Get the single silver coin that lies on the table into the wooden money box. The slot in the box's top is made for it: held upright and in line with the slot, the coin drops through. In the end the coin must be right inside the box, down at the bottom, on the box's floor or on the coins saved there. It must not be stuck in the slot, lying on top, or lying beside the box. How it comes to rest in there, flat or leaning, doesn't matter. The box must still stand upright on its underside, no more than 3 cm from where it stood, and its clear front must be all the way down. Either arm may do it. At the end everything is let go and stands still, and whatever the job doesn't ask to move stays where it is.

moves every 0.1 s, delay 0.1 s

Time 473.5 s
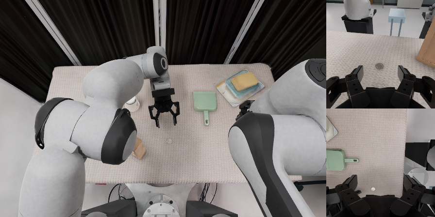C568 R561643288499600499502499400085e562560170 L504703312516550415402499481064e460601278

L499502501
hold
hold
hold
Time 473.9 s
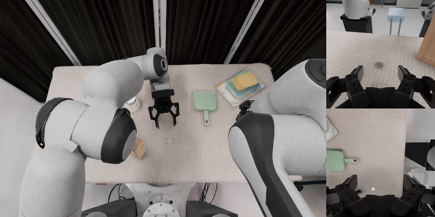C568 R561643288499600499502499400085e562560170 L504704312516550415402500481064e459601278

hold
hold
hold
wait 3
L503507488499500500477
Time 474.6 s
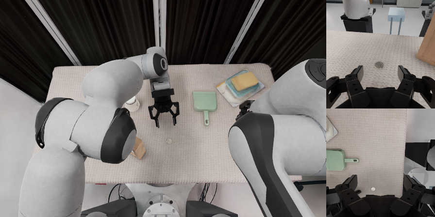C568 R561643288499600499502499400085e562560170 L504704312516550415402500481064e459601278

L506512479499500500477
L506513477499500500481
L506515475500500500489
L505513476
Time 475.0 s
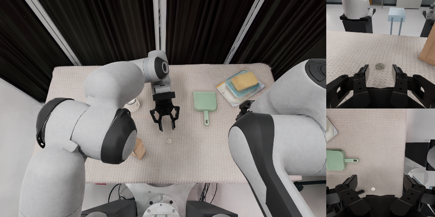C568 R561643288499600499502499400085e562560170 L506707309516549414402500482042e460601278

L504511478
L503508480
L502505482
L501503485
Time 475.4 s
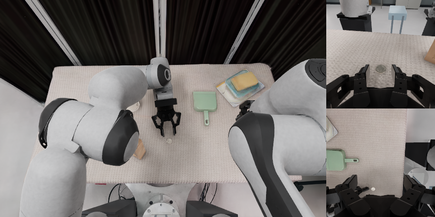C568 R561643288499600499502499400085e562560170 L507712303515549414402499483041e461601277

L501502486
L501501486
L502501486
L502500487
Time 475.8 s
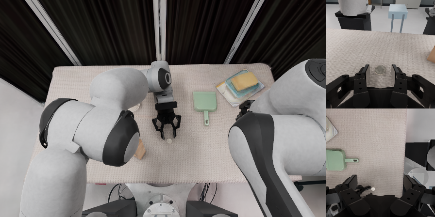C568 R561643288499600499502499400085e562560170 L507714301515549414401499483041e461601277

L502498489
L501497492
L501496493
L501495494
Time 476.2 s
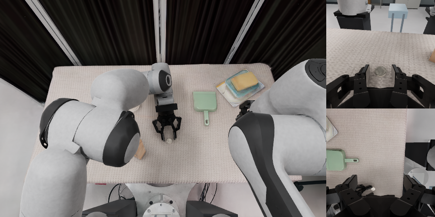C568 R561643288499600499502499400085e562560170 L508715300514549414401499483041e462600277

L501495494
L501496495
L500498496
hold
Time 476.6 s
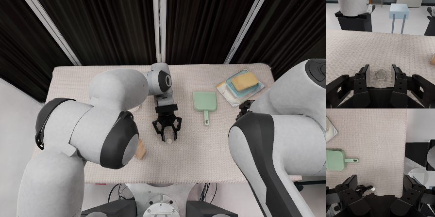C568 R561643288499600499502499400085e562560170 L508713299516550415402500482041e461598276

L499502500
L500502501
L500502502
L501502502
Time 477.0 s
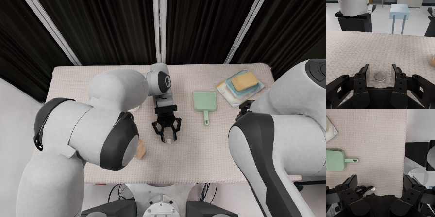C568 R561643288499600499502499400085e562560170 L508713298516550415402500481041e462597275

L501502502
L501501502
L501501502
L501501502
L501501502
L501503502
L501505503
L501507502
L501508502
L501509501
L501508501
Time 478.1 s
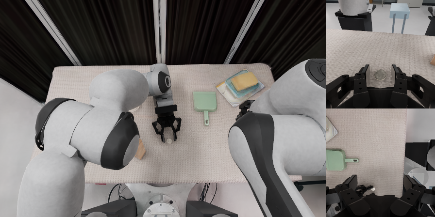C568 R561643288499600499502499400085e562560170 L508714298516550415402500481041e462598276

L501506501
L501504502
L501503502
L501503502
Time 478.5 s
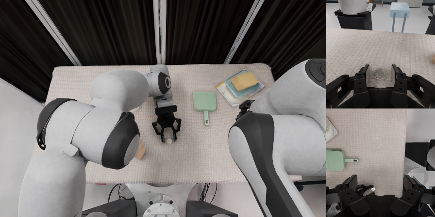C568 R561643288499600499502499400085e562560170 L508715298516550415402500481041e462599276

L501503502
L501503502
L501503502
L501503502
L500503502
L500503502
L500503502
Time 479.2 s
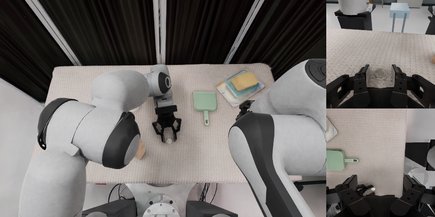C568 R561643288499600499502499400085e562560170 L508715298516549415402500481041e462599276

L500503502
L500503502
L500503502501500500460
L500503502501500500460
L500503501501500500463
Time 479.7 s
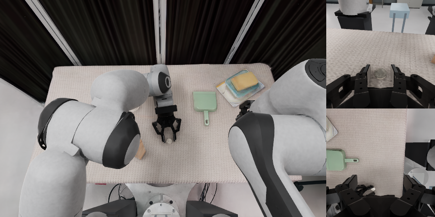C568 R561643288499600499502499400085e562560170 L508715299516550415402500481029e462599276

L501504500500500500471
L501504499500500500478
L501504499500500500478
L501504499500500500478
L501504499
L501504499
L501504499
L501504499
L501504499
L501504499
L501504499
L501504499
L501504499
L501504499
L501492499502500501490
L500480499503500501490
L497458498510503502490
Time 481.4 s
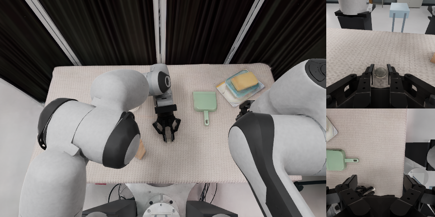C568 R561643288499600499502499400085e562560170 L508715299516550415402500481022e462598276

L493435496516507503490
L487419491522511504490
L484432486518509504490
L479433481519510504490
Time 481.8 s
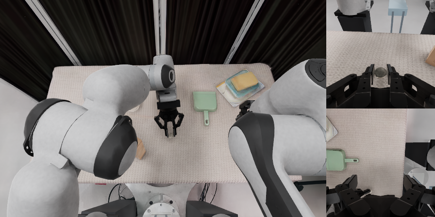C568 R561643288499600499502499400085e562560170 L509702303512561422401503487021e462588269

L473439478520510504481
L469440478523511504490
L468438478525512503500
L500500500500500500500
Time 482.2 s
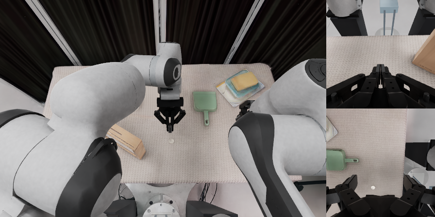C568 R561643288499600499502499400085e562560170 L507685303503576435400502498001e459573256

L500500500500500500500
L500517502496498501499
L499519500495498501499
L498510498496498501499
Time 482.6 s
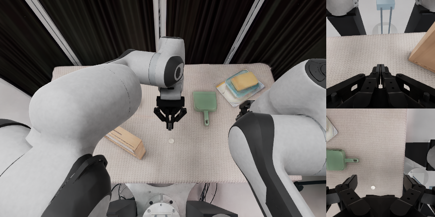C568 R561643288499600499502499400085e562560170 L507682303501579439400502501001e458568251

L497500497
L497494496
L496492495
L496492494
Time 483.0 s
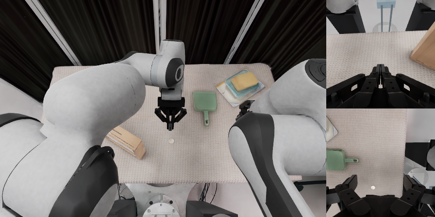C568 R561643288499600499502499400085e562560170 L508685305502578438400502500001e459571254

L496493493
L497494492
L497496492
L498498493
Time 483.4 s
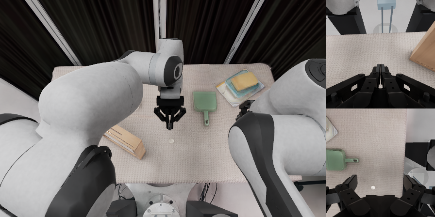C568 R561643288499600499502499400085e562560170 L507683304502578437400502499001e458570254

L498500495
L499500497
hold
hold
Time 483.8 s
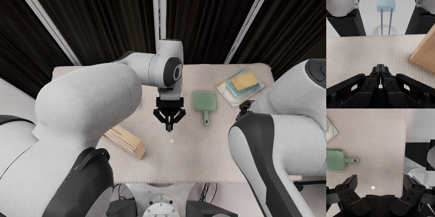C568 R561643288499600499502499400085e562560170 L507683302502577437400502499001e458569253

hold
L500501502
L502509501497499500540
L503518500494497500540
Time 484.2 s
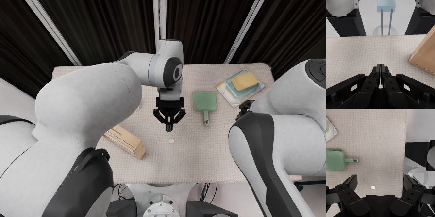C568 R561643288499600499502499400085e562560170 L507683302502577437400502499003e458570253

L504531498488494501536
L505543497482492501528
L507551498479491501520
L508554501477491500512
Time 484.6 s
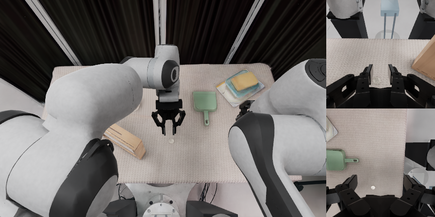C568 R561643288499600499502499400085e562560170 L507689299506570429400501492033e459574258

L509552503478491499500
L509547504481493499500
L509540505484494499500
L509528506489496499500
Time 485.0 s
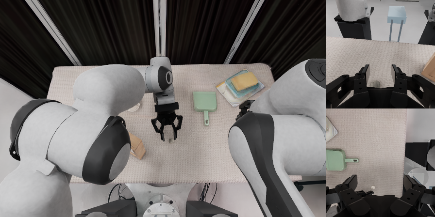C568 R561643288499600499502499400085e562560170 L507703297514555417402499482041e460587270

L508523506493498499500
L507519505496499499500
L506516504
L505515504
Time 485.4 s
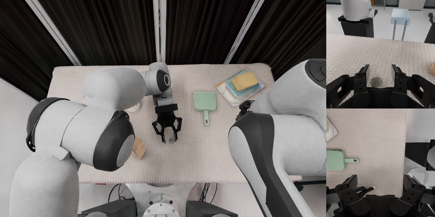C568 R561643288499600499502499400085e562560170 L508709297518548414402499479041e460595274

L504516504
L504517504
L504518503
L504519503
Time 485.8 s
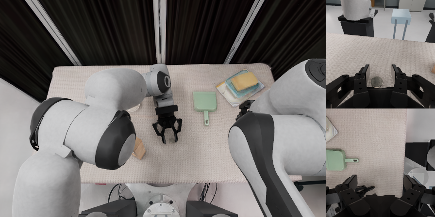C568 R561643288499600499502499400085e562560170 L509711296518547414402499479041e460596275

L504517504
L504515506
L504513507
L504512508
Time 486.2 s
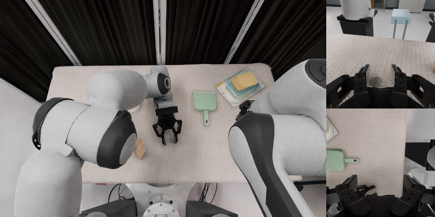C568 R561643288499600499502499400085e562560170 L509712295518546413402498479041e460598276

L504512507
L504512507
L503511506
L502509504
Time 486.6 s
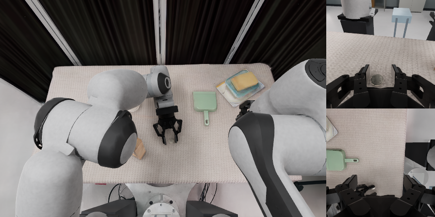C568 R561643288499600499502499400085e562560170 L509714296518547414402499479041e461599276

L501506502
L501502501
hold
hold
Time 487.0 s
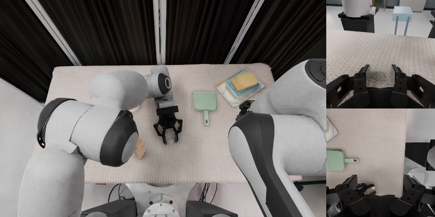C568 R561643288499600499502499400085e562560170 L510715297518547414402499479041e461600277

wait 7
L499498500
L499495500
L500495503502502500500
L500494505503502500500
L500494506504503500500
L498494504503503501500
L495494502502502501500
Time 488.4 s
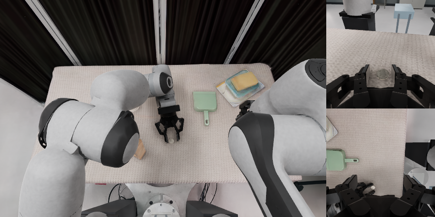C568 R561643288499600499502499400085e562560170 L512715299518549415402500480041e461600277

L494494500
L493494499
L493494499
L493494499
L493494499
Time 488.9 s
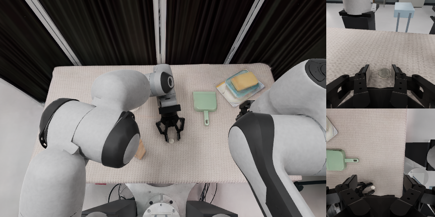C568 R561643288499600499502499400085e562560170 L512715299517550415402501480041e462600277

L494494499
L495494498
L496495497
L497496496
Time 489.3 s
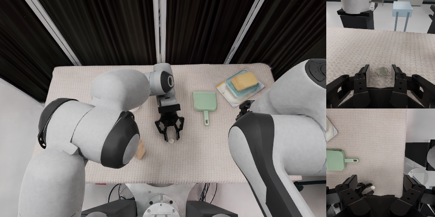C568 R561643288499600499502499400085e562560170 L511714300516551416402500481041e462600276

L498497496
L499498497
L500499498
hold
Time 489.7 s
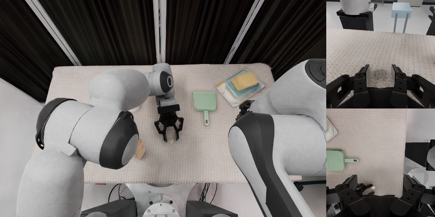C568 R561643288499600499502499400085e562560170 L510714299516551415402500481041e461599276

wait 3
L501502501
L501504500
L501505500
L502507500
L502508501
L502509501
L502509501
L502509501
L502509501
L502509502
L502508502
L503506503
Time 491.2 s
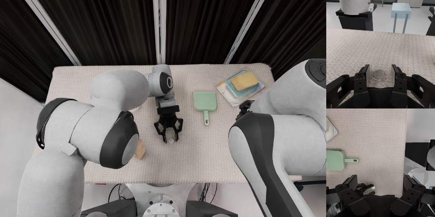C568 R561643288499600499502499400085e562560170 L510715298516550415402499481041e461599276

L503504504
L503504504
L503504504
L503504504
L503504504
L503504504
L503504504
L503504504
L503504504
L503504504
L503504504500500500460
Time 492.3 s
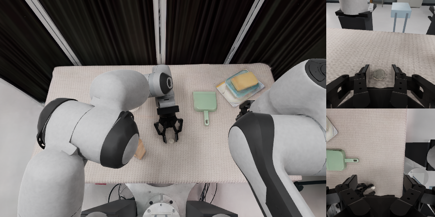C568 R561643288499600499502499400085e562560170 L510715298516550415402500482041e461599276

L503504504500500500460
L503504503500500500463
L503505501501500500472
L503505500501500500478
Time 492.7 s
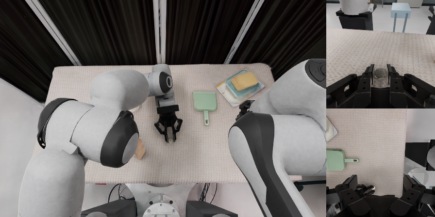C568 R561643288499600499502499400085e562560170 L510715299516550415402500482022e461600277

L503505500501500500478
L503505500501500500478
L503505500
L503505500
L503505500
L503505500
L503505500
L503505500
L503505500
L503505500
L503505500
L503505500
L502503500
L502502501
L502500501
L502498501
L502494501
L502491501
L502491501
L500491499
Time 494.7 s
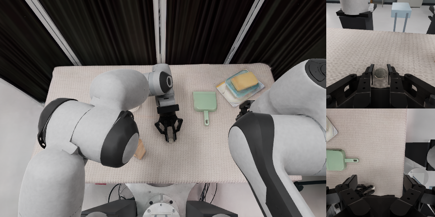C568 R561643288499600499502499400085e562560170 L510715299516550415402500482022e461600277

L499491497
L498491497
L498491497
L498491497
L498491497
L498491497
L498491497
L498492496
L497493496
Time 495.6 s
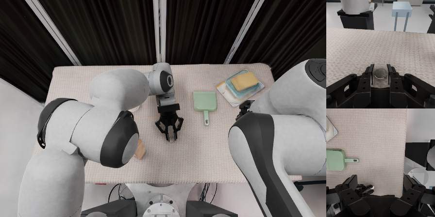C568 R561643288499600499502499400085e562560170 L511714300516551416402501482022e461599276

L497495495
L497497495
L497499496
L498500498
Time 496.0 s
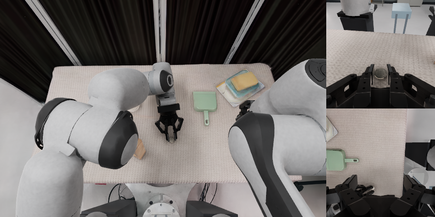C568 R561643288499600499502499400085e562560170 L510713299516551415402500482022e461598276

hold
hold
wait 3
L500488501501500500490
L499477501503500501490
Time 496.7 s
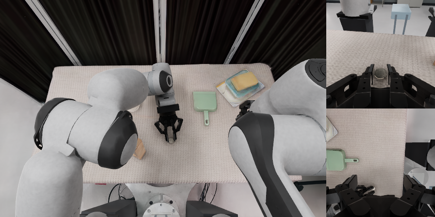C568 R561643288499600499502499400085e562560170 L510712299516550415402500481022e461597275

L496455499510504501490
L492438497517508502490
L488429495522511503490
L486428493526512503490
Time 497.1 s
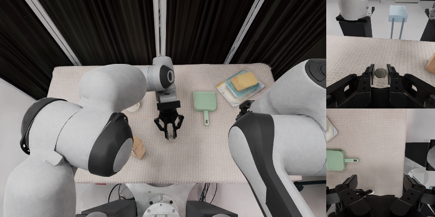C568 R561643288499600499502499400085e562560170 L509701300512556418401500486022e459588270

L485434491528512502490
L483441490529513501490
L481448490528513499490
L480451490528513498490
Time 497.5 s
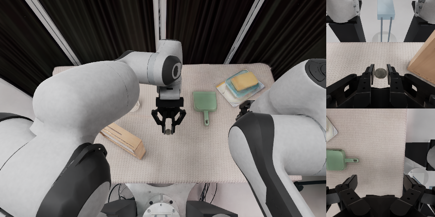C568 R561643288499600499502499400085e562560170 L505679299500575434400499499022e456569252

L479454491527514496490
L478455492527515495490
L475456493527515493490
L473456493527516493490
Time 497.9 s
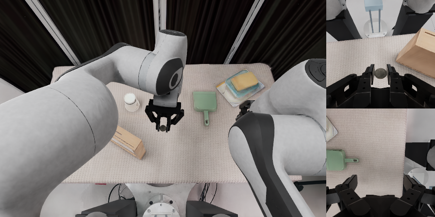C568 R561643288499600499502499400085e562560170 L499661297493591458401498512022e448556228

L469458494527516492490
L465460494527516491490
L461467494525516491490
L457473495524515490490
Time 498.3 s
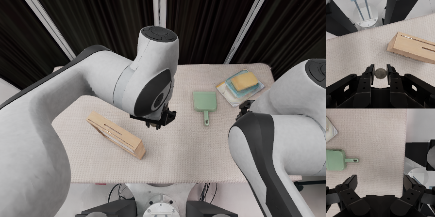C568 R561643288499600499502499400085e562560170 L491649296493598480403498523022e440552209

L462482496519513491490
L460490497518512491490
L457496499518512491490
L460499500517512491490
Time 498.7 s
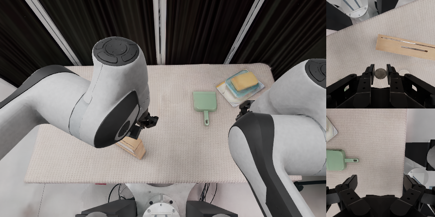C568 R561643288499600499502499400085e562560170 L478642294499600500406499534022e430554187

L457504500517512491490
L457507500517512491490
L459509500516511491490
L468508499514510492490
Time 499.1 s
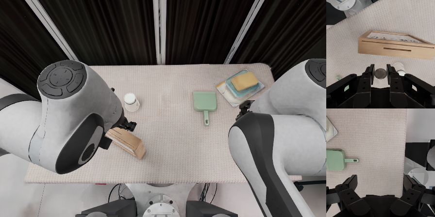C568 R561643288499600499502499400085e562560170 L466644294505599512409500541022e425558176

L475510499511508494490
L482511501510507495490
L485511502508506496490e477512489
L487511504507506496490e476510494
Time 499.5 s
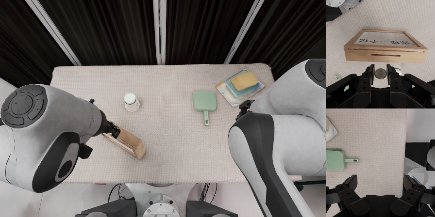C568 R561643288499600499502499400085e562560170 L457647293510597521411499546022e420563167

L491508504506506496490
L498507503505505496490
L502507503504505496490
L503508504504504497490e481503505
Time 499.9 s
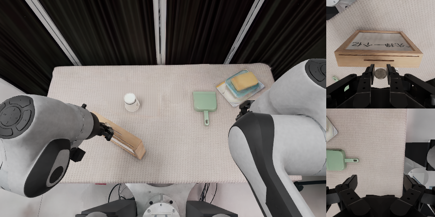C568 R561643288499600499502499400085e562560170 L453650293512597523412499547022e417565166

L503508504503504497490e480502508
L504508504503503497490
L506505504502502497490
L507502504502501497490
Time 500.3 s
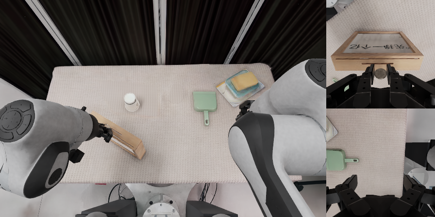C568 R561643288499600499502499400085e562560170 L452653293512596524413499549022e414565166

L506500505502501497490
L506499505503501497490
L506499505503501497490
L506499505502501497490
L505500504
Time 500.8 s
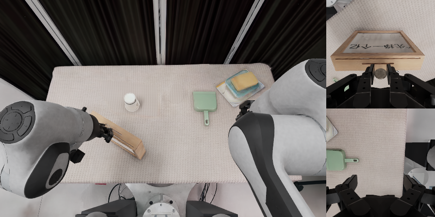C568 R561643288499600499502499400085e562560170 L453653293514596525413499550022e413565167

L503500502
L502500502
hold
hold
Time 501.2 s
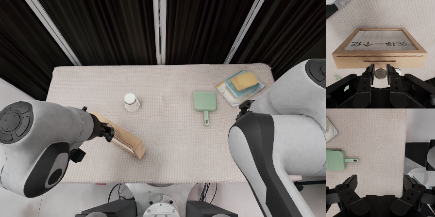C568 R561643288499600499502499400085e562560170 L454653294515595525414501550022e412565167

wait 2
L499505500
L500508499
L500511499
L499511499
L499511499e494499505
